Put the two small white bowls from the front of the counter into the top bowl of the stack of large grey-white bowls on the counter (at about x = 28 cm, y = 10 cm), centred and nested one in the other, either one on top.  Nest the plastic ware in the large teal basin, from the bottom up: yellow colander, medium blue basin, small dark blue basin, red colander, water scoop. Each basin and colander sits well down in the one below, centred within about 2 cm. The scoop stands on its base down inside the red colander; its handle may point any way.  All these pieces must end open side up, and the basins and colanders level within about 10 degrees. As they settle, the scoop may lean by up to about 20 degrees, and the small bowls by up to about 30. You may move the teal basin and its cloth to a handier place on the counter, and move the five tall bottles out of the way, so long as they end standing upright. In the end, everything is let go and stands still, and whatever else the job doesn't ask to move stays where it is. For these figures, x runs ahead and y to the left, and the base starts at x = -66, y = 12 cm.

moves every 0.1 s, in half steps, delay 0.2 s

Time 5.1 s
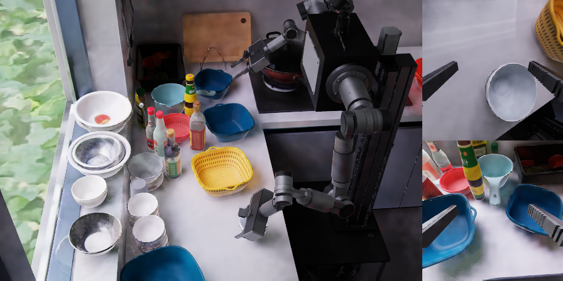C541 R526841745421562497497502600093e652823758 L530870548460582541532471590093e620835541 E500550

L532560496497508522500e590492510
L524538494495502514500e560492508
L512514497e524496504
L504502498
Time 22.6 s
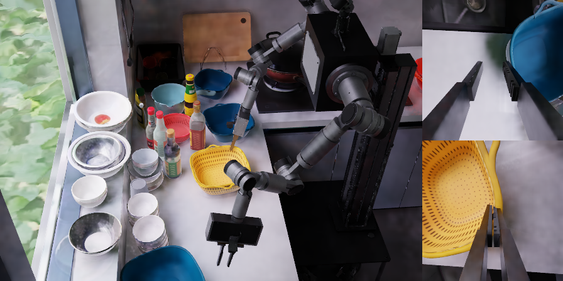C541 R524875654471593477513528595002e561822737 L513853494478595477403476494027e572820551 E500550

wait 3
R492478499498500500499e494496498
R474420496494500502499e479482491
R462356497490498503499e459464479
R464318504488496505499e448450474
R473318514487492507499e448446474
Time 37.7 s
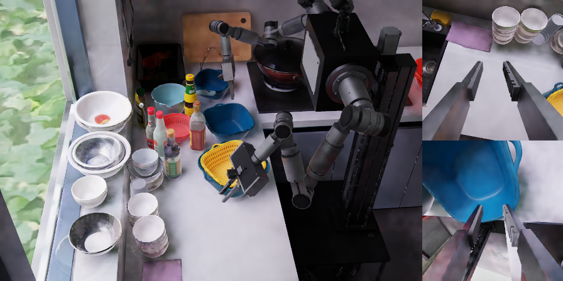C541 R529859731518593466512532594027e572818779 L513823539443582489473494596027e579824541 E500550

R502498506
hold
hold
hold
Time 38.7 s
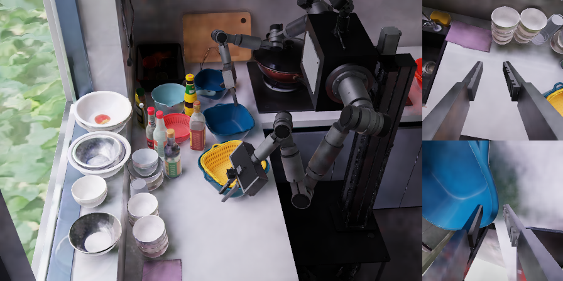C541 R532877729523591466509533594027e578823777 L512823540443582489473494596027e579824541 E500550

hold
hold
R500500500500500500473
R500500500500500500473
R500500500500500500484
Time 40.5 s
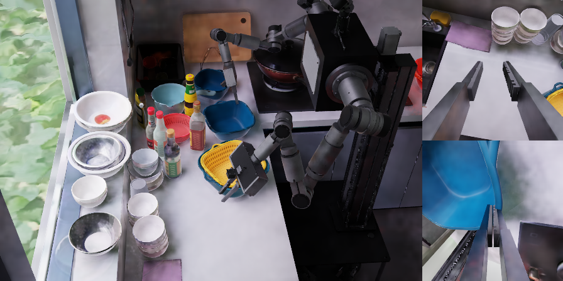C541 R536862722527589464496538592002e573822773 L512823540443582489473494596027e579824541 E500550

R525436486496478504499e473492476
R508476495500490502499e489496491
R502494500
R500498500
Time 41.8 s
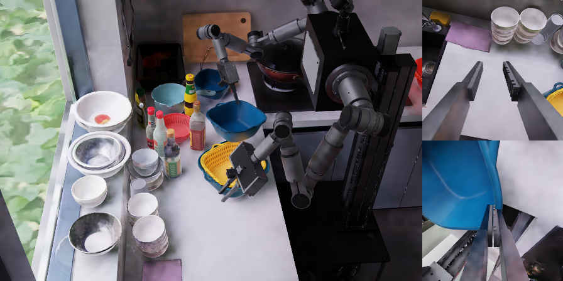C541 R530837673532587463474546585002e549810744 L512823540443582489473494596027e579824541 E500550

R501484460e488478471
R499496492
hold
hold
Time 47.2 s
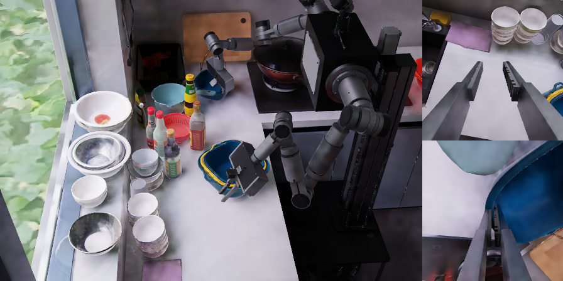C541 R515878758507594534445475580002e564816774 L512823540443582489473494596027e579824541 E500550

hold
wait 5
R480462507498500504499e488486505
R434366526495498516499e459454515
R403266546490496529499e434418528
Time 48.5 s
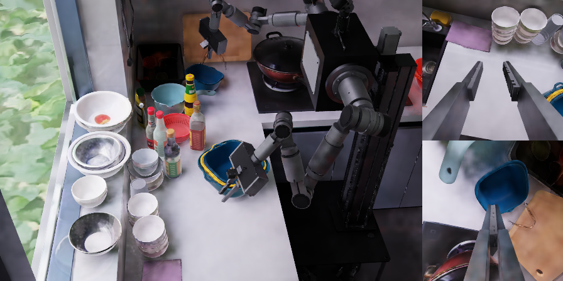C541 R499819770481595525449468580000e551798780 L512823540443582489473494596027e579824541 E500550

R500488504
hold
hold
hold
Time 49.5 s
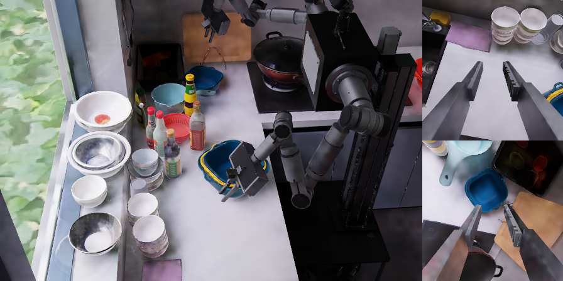C541 R499814771478594524449468580030e549794783 L512823540443582489473494596027e579824541 E500550

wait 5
R502520502502494496500e510510505
R507572508505478488500e537534520
R521630511503462480500e570556537
R545666511502454476500e593564546
R566672508498454474500e603554549
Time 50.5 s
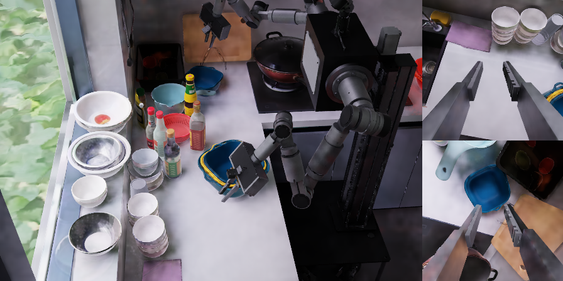C541 R500829772482596523435470570030e556799786 L512823540443582489473494596027e579824541 E500550

R574646505496462476500e590536540
R556590502495478484500e558520526
R524534502498492494500e523506510
R504506500
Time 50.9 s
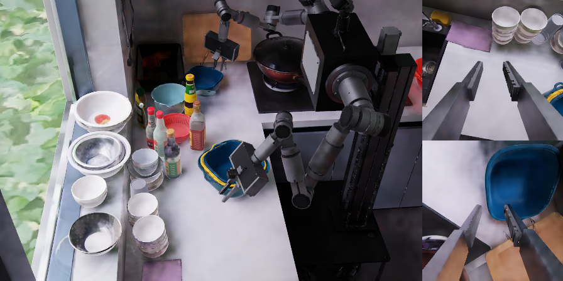C541 R514860773493598517414485549030e572808794 L512823540443582489473494596027e579824541 E500550

hold
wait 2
R496512500498500502500e508504501
R488542501495500508500e528512506
R484570505493498514500e552520509
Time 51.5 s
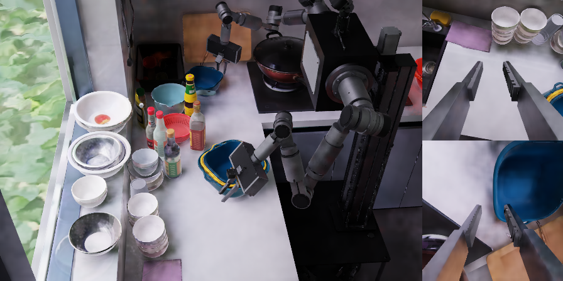C541 R514861773491598516414484548030e577809795 L512823540443582489473494596027e579824541 E500550

R487580509493496516500e563520510
R493572512495498514500e557516510
R497546510497498510500e538508506
R502518504e516502503
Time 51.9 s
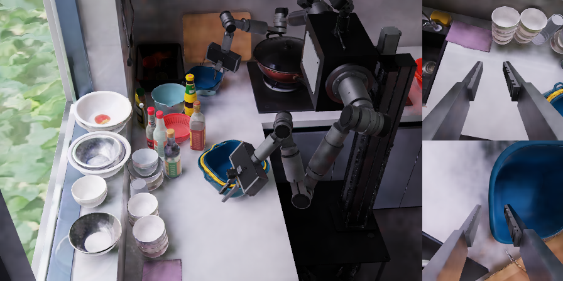C541 R510876774480597511415477547030e585812796 L512823540443582489473494596027e579824541 E500550

R502504502
hold
hold
hold
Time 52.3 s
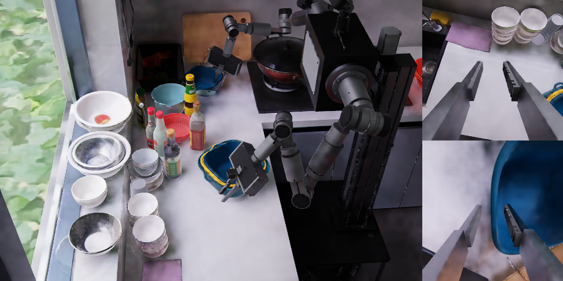C541 R511879774479597511415476547030e589813797 L512823540443582489473494596027e579824541 E500550

R500500500500500500470
R500500500500500500470
R500498500500500500481
R500500500500500500494
hold
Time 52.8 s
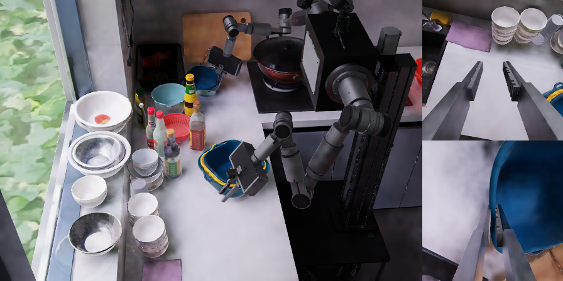C541 R511878775478597511415476547002e590813797 L512823540443582489473494596027e579824541 E500550

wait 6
R522498501e515496509
R560496504e550488527
R568498505e556484530
R534500504e527490514
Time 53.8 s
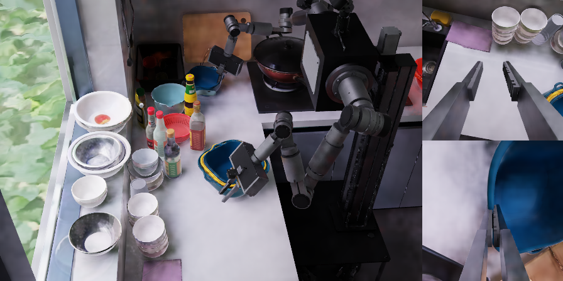C541 R516878775478597511415476546002e592812799 L513823539443582489472494596027e579824541 E500550

R508500503
hold
hold
hold
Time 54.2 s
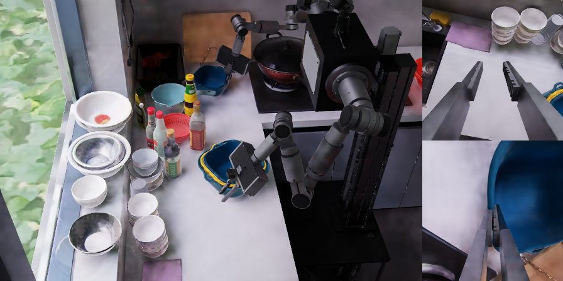C541 R521878776479597511415476547002e597811802 L512823540443582489473494596027e579824541 E500550

R500490496e496498500
R503462486e488496499
R510430477498500498499e476494498
R518408477e468490500
R527398482502498498499e464488500
R535400490506498496499e460486499
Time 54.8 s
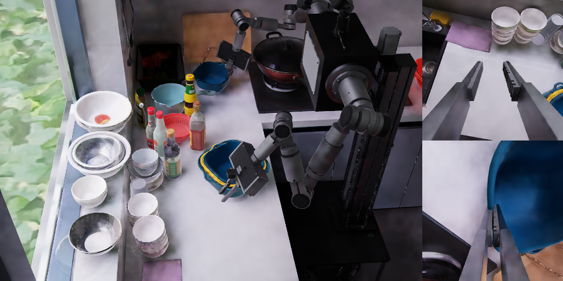C541 R525862771480597511414478547002e592809802 L512823540443582489473494596027e579824541 E500550

R536412498508498499499e464486500
R532434504508498501499e476488500
R522462505e486492501
R508484503e496496500
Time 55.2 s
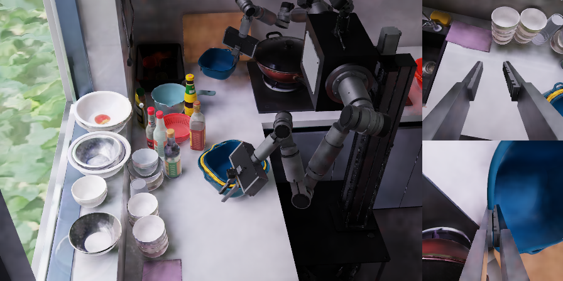C541 R531847771481597515414476544002e587807802 L512823540443582489473494596027e579824541 E500550

hold
hold
hold
hold
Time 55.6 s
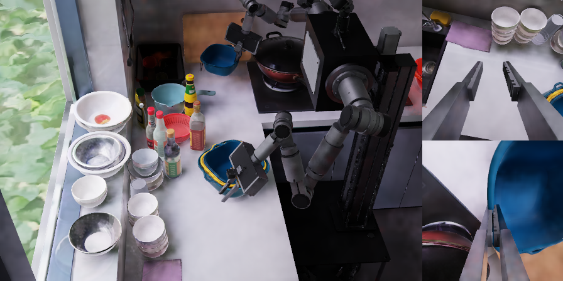C541 R532845771481597516414476544002e584807800 L512823540443582489473494596027e579824541 E500550

R500500476496496500499e489504491
R502498408488482499499e458516467
R511490334480462499499e422522439
R527476293476446496499e395518413
R549462297482436499499e383504394
R565456328492432501499e385486388
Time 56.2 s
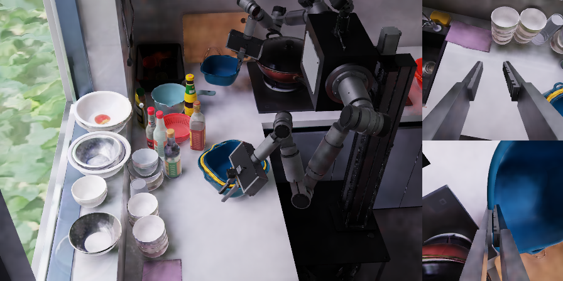C541 R536842740481598498405482525002e571809789 L512823540443582489473494596027e579824541 E500550

R566462376502436504499e397472393
R553470423508448507499e423468413
R533482462506468504499e453476445
R511494487502488502499e483490479
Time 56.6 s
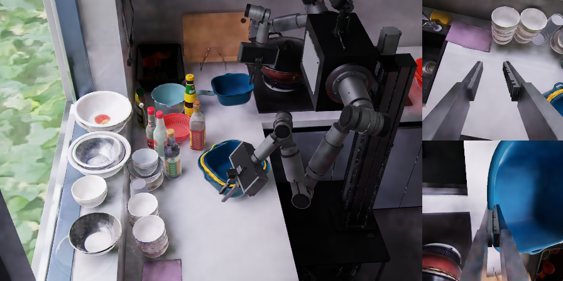C541 R550834710483598488405481477002e551806770 L512823540443582489473494596027e579824541 E500550

hold
hold
hold
hold
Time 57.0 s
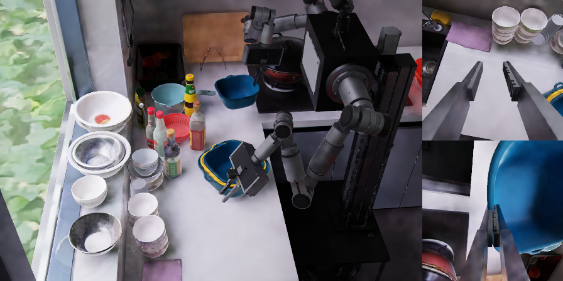C541 R551834709483598489406481474002e546805762 L513823539443582489473494596027e579824541 E500550

R495498484500498500499e495500486
R488496439496492498499e487502455
R480494386490482497499e481502419
R476496346490476499499e481502389
R477500326494474502499e485496365
R483506323500470506499e495488357
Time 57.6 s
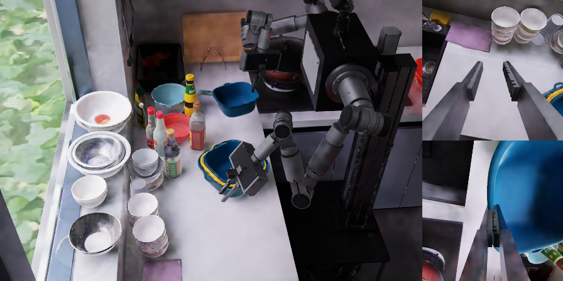C541 R547833688486597482409480464002e545804748 L512823540443582489473494596027e579824541 E500550

R491510333505470512499e507484362
R497512356507474516499e518482377
R501510392507480514499e520484407
R502506438505486510499e514490445
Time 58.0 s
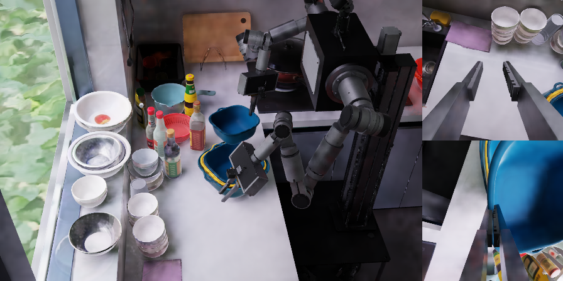C541 R544835653482597481420475445002e544802723 L512823540443582489473494596027e579824541 E500550

R501502478502494504499e505496480
R500500496
hold
hold
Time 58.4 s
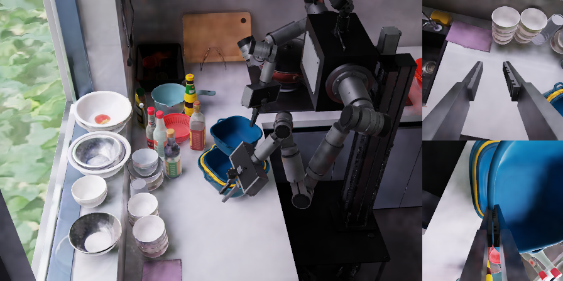C541 R544836645479596482425473439002e547802713 L512823540443582489473494596027e579824541 E500550

hold
R501534488500502498499e510514501
R502610466502508494499e532546506
R507666460504510494499e550564507
R512640477504504498499e544552509
R508560495e520522505
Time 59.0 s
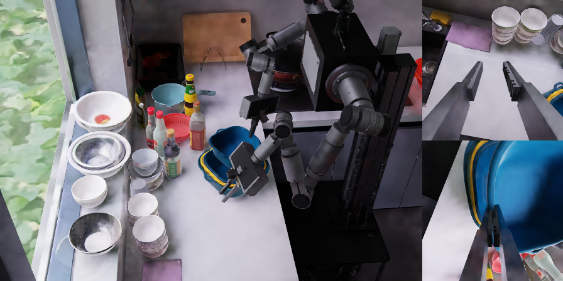C541 R544857639481597484422475443002e551807714 L512823540443582489473494596027e579824541 E500550

R502510498
hold
hold
hold
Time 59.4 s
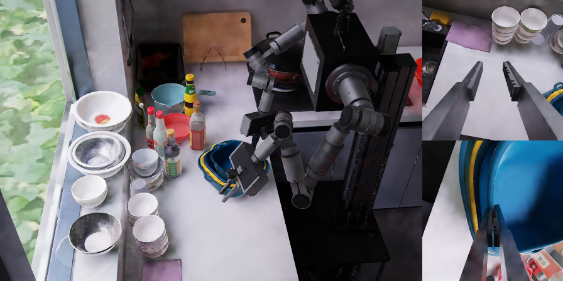C541 R546865638481597486421477443002e555812715 L512823540443582489473494596027e579824541 E500550

R502488502500500500526
R504476504500500500526
R504472504500500500517e519510487
R506472502e527516484
R508474503
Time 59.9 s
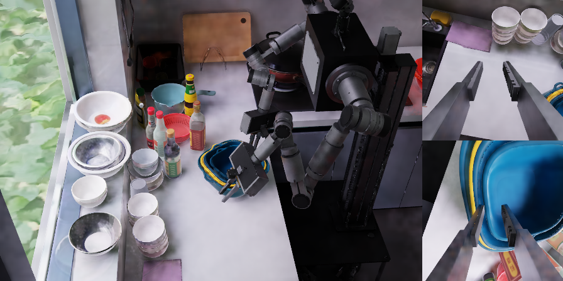C541 R545860639481597486421476443027e555812713 L512823540443582489473494596027e579824541 E500550

R506474504
R506474504
R504484502e517508489
Re519512491
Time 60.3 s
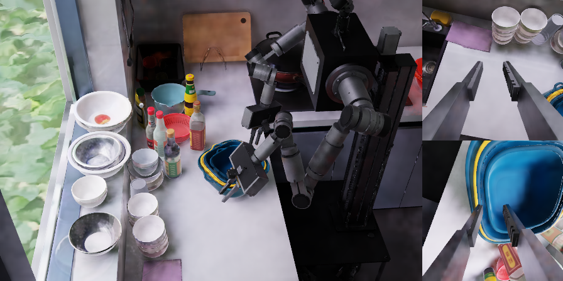C541 R547855639481597486422476443027e558813711 L512823540443582489473494596027e579824541 E500550

hold
hold
hold
hold
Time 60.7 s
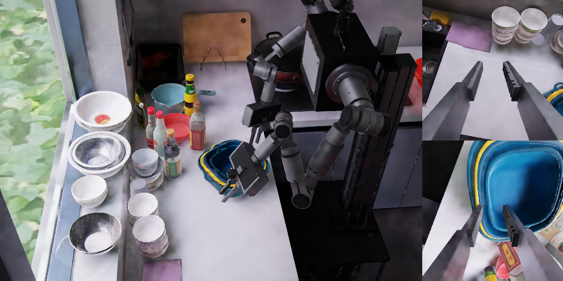C541 R547855640481597486421476443027e559814711 L513823540443582489473494596027e579824541 E500550

hold
R485504511500502500500e497502508
R451510545502508498500e486506535
R410518588504514498500e475508569
R379522630506520498500e471510598
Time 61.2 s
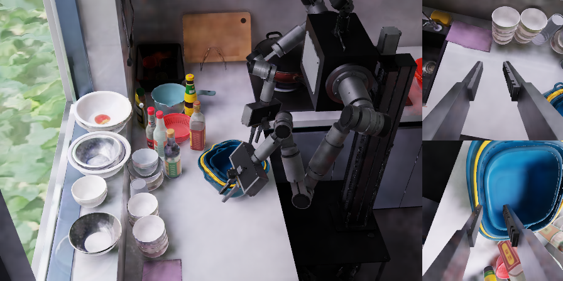C541 R543855643481597486420476444027e557814716 L513823539443582489473494596027e579824541 E500550

R365518663506524498500e472506618
R367510685506526500500e479500629
R381500692506524504500e489496628
R404490680506522506500e498492614
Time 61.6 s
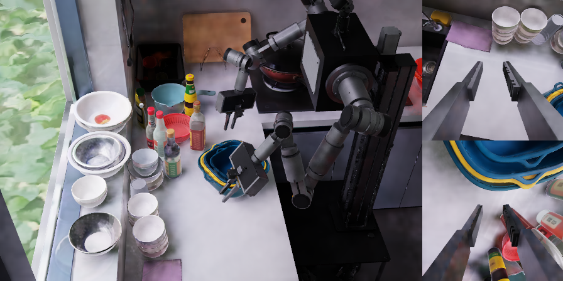C541 R512859682479598495411479459027e553815740 L513823539443582489473494596027e579824541 E500550

R432488646506518504500e504490588
R462490590504510502500e504492552
R486496535e503498520
R497500508
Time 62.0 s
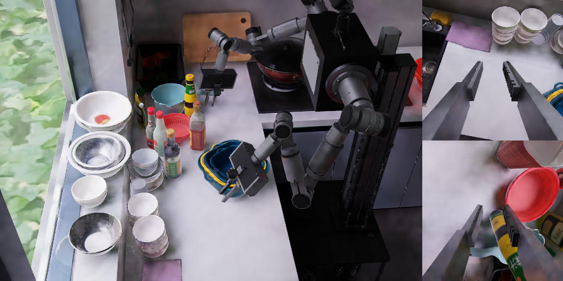C541 R500857708476597500408478468027e553814756 L512823540443582489473494596027e579824541 E500550

hold
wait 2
R490510495498500500500e504504496
R467536484492500499500e509510489
R443570476488502499500e513518479
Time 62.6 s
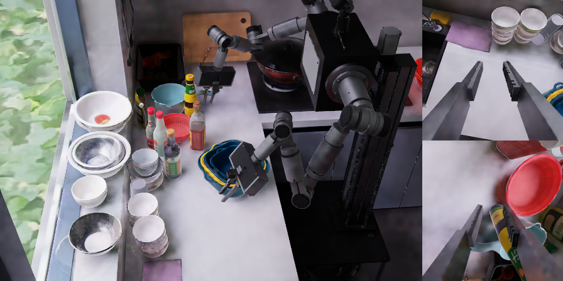C541 R497858707476597498408477468027e554815756 L512823540443582489473494596027e579824541 E500550

R435598480490502499500e518522471
R443608490494500502500e520522469
R460598499e520520475
R480566501e511512483
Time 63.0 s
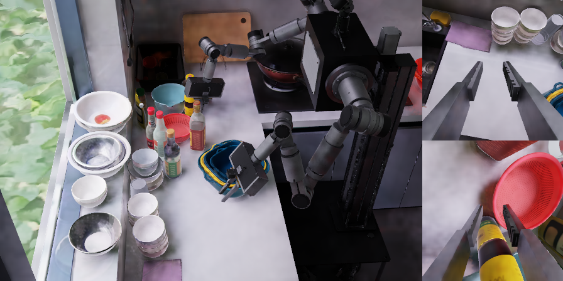C541 R484879704475597492408474470027e556818752 L512823540443582489473494596027e579824541 E500550

R494524500e504504494
hold
hold
hold
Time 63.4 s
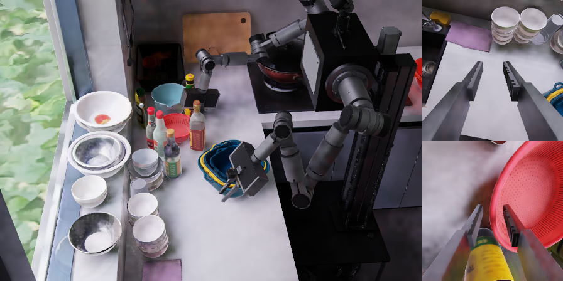C541 R483885705476597493408475470027e558820750 L512823540443582489473494596027e579824541 E500550

hold
R500500500500500500473
R500500500500500500473
R500500500500500500484
hold
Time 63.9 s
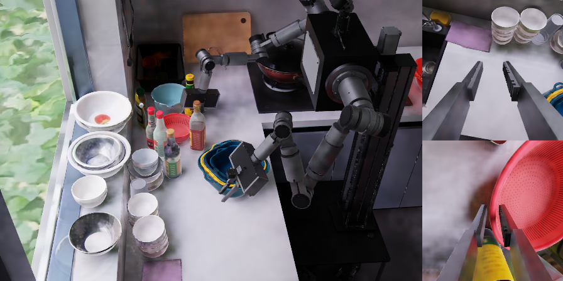C541 R483885705476597493408475470004e558820750 L512823540443582489473494596027e579824541 E500550

hold
hold
hold
hold
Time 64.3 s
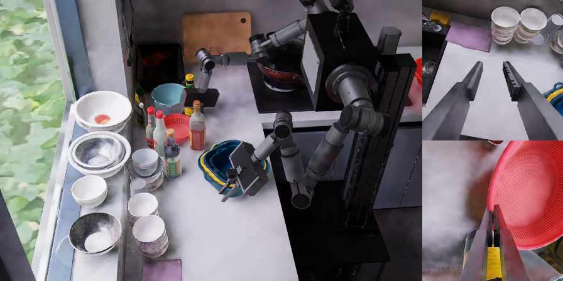C541 R482885705475597493408474470002e557819750 L512823540443582489473494596027e579824541 E500550

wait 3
R500488500e498498502
R496460502498498498499e486488503
R494426504496496496499e474476504
R494392506494496494499e464464506
R499368510492492493499e455454507
R507354512492488493499e453448509
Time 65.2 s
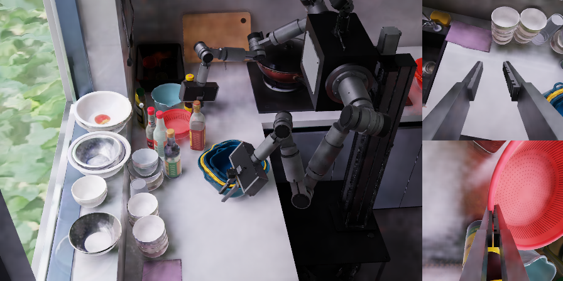C541 R482870705479597490408477469002e553814750 L512823540443582489473494596027e579824541 E500550

R519350515494488494499e453442507
R527352520496486496499e457442507
R533366522496484498499e463446508
R535388522498486498499e471452508
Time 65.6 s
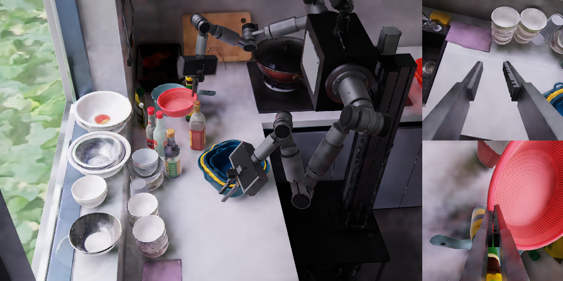C541 R487835709486598483411480460002e543802752 L512823540443582489473494596027e579824541 E500550

R529418520500490498499e480462507
R517452513498494500499e490478503
R506482506e498494502
hold
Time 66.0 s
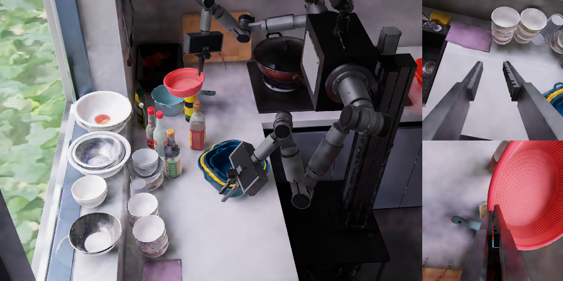C541 R492820712488597481413480454002e539795753 L512823540443582489473494596027e579824541 E500550

hold
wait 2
R512496465500484504499e499502484
R550490377497448514499e497508448
R605484296493412522499e502512412
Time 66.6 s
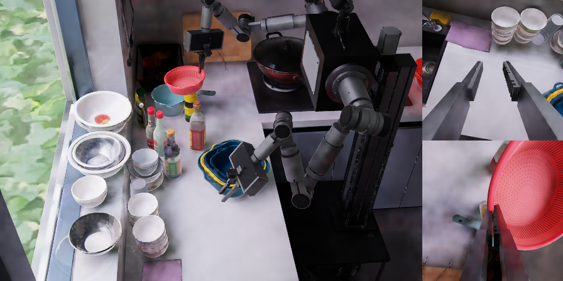C541 R493819710488597480416479450002e538795749 L512823540443582489473494596027e579824541 E500550

R655480275490396523499e507512394
R670482312491402521499e512508401
R625490388495434514499e510504435
R553496457498476504499e504500472
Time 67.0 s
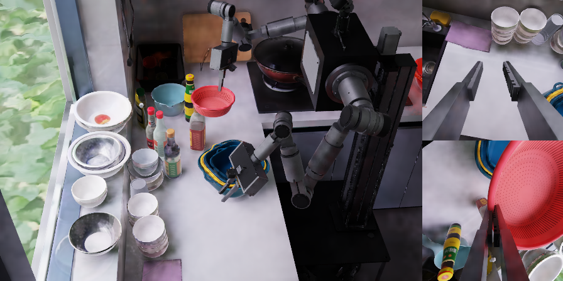C541 R526815665492593465479465409002e539797734 L512823540443582489473494596027e579824541 E500550

R509498493
hold
hold
hold
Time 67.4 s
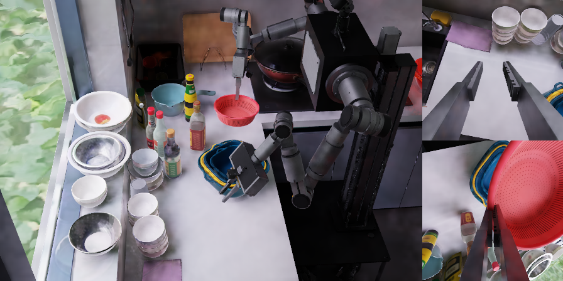C541 R530815662493593464485464408002e541799728 L513823539443582489473494596027e579824541 E500550

R499518488500500498499e506508496
R495568462502500494499e521530491
R492628439507500490499e539554485
R498670434509500491499e553566480
R508686446512498495499e559564482
R514668465514496499499e553552484
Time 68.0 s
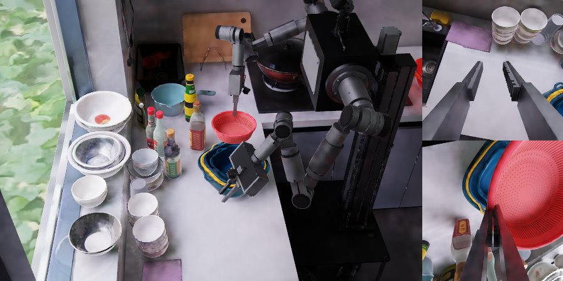C541 R528840650498595468482468407002e547807726 L513823540443582489473494596027e579824541 E500550

R513608483508496501499e537532488
R508540497e514512497
R502506500
hold
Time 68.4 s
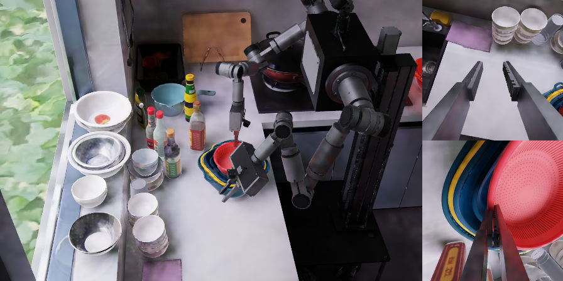C541 R530865646499597474485475405002e555816724 L513823540443582489473494596027e579824541 E500550

hold
hold
R500488502500500500526
R500476506500500500526
R500472506500500500517
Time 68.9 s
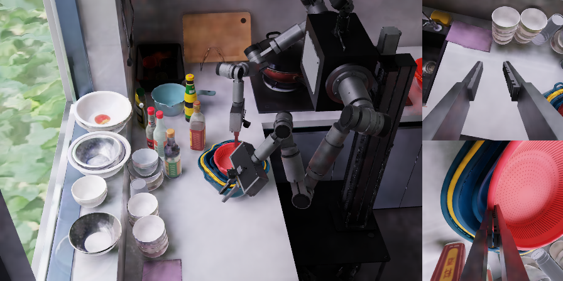C541 R530864646499597474485474405010e555815724 L513823540443582489473494596027e579824541 E500550

R502474506
R502474506
R502472506e501496488
R499472508e503498486
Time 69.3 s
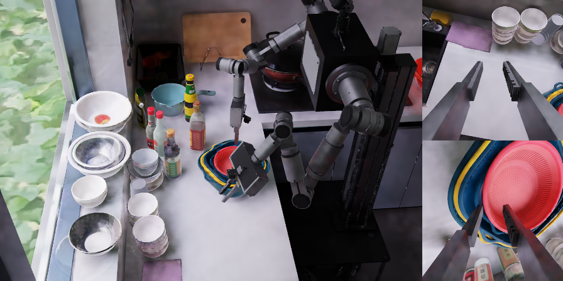C541 R530857648499597474485474405027e554814723 L513823540443582489473494596027e579824541 E500550

R500484504
hold
hold
hold
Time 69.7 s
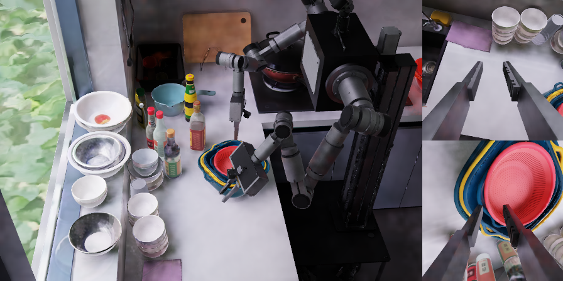C541 R530854648499596474484474405027e554814723 L513823540443582489473494596027e579824541 E500550

hold
R491502511500502500500e498500506
R467504546502508500500e494504532
R438506592502516500500e492508562
R415504637502524504500e494510594
R404502678504530506500e498508616
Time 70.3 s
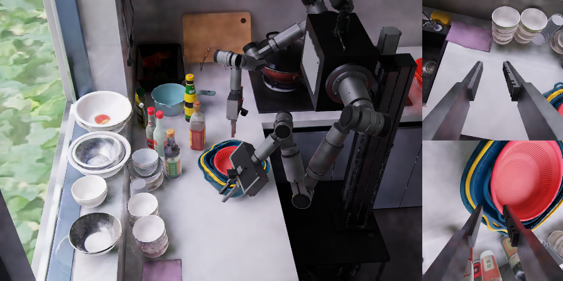C541 R523854658497597474479474406027e553814731 L513823539443582489473494596027e579824541 E500550

R406496710507532509500e507502631
R416484733509532511500e517496637
R433472744513532513500e529488638
R454464739515532515500e537480631
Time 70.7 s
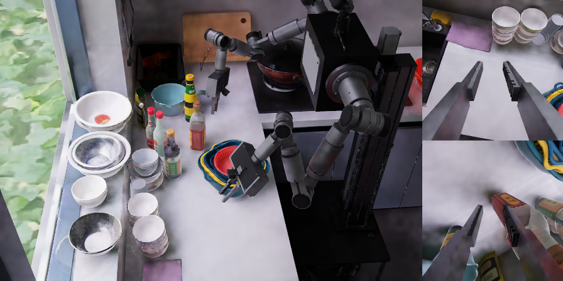C541 R501852708483597483457477413027e556814759 L513823539443582489473494596027e579824541 E500550

R473456719515528515500e542476615
R491454686515522513500e540474595
R501462640513518509500e533478570
R502476582508510505500e519484539
